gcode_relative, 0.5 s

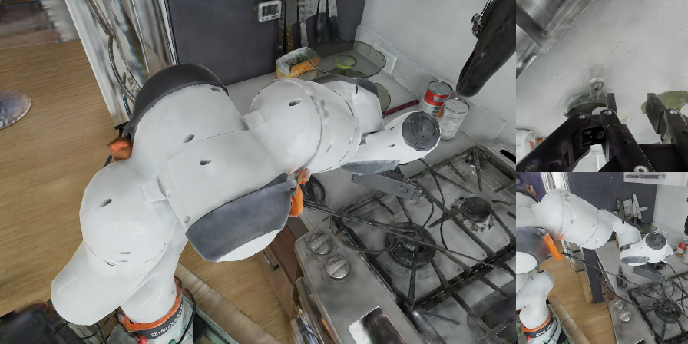R 612 -197 98, 51 30 -80, -34 93 13, 32. Camera -89 -359 779, 52 41 -75, 62 -78 0

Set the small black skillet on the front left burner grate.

G91 G1 X34.5 Y-13.4 Z-9.5 A0.0 B0.1 C-0.1 S32.4
